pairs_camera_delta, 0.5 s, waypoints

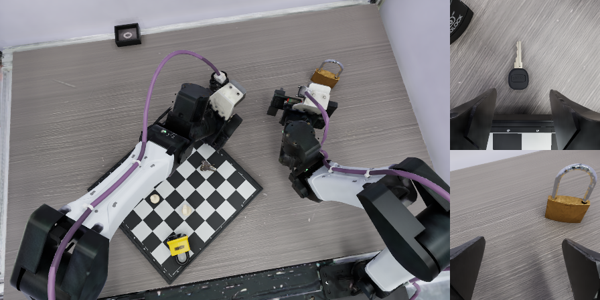R 183 -135 729, 22 -90 36, 97 22 -5, 86. L -12 -64 748, 52 -30 80, 71 68 -20, 58. Camera 755, 0 -27 -96

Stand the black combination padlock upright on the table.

R: position x=+0 y=+0 z=+0 grip=+1 | L: position x=-15 y=+5 z=-66 rotation rx=+2.0 ry=+1.1 rz=-0.2 grip=-1
